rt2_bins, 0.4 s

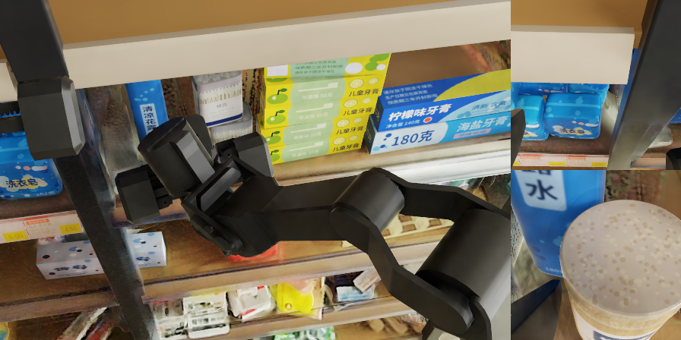R 446 62 38, 80 14 -59, 19 -98 2, 55. L 354 230 286, 78 0 -63, 1 -100 1, 85. Camera -33 45 731, 54 -8 -84, -15 -99 0

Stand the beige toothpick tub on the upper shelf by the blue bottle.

0 105 124 136 128 128 131 90 128 128 128 128 128 128 2
